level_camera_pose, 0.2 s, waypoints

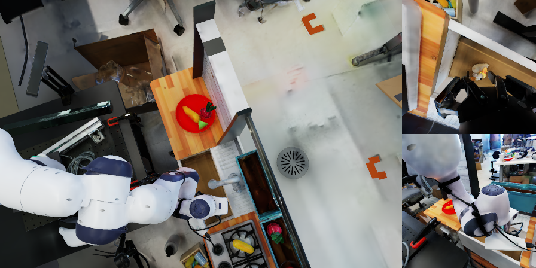R 44 1339 -97, 16 99 0, -70 11 71, 58. Camera 1388, 0 99 17, 100 0 0
R511835226516599500430511571058

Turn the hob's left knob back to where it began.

R510821225515599500430511571058
